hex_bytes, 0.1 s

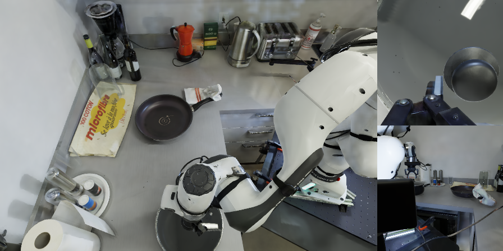R 3 758 138, -5 100 -5, 56 -1 -83, 68. Camera 921, 0 82 58, 100 0 0

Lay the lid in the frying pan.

7FD8018218008008003A9
